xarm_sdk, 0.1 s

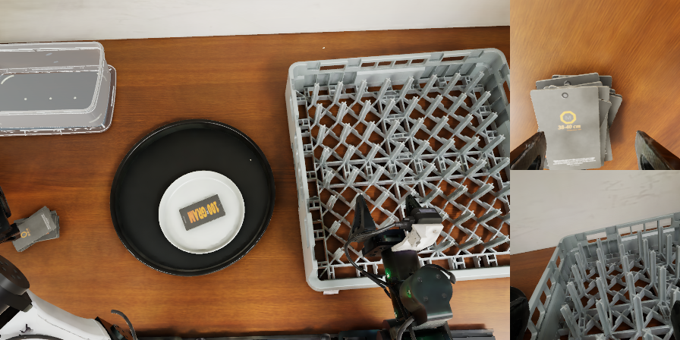R 242 -230 183, 99 7 -9, 5 -97 -24, 93. L 259 508 63, 3 3 -100, 87 50 4, 59. Camera 23 -7 900, 37 1 -93, -3 -100 -2
right.set_servo_cartesian([242.1, -229.7, 182.6, -110.1, -75.3, -66.5])
right.set_gripper_position(850)
left.set_servo_cartesian([258.6, 507.9, 62.7, 177.6, -0.3, 120.0])
left.set_gripper_position(540)

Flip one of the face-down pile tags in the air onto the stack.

left.set_servo_cartesian([250.4, 496.8, 41.3, 178.0, 0.1, 121.1])
left.set_gripper_position(531)
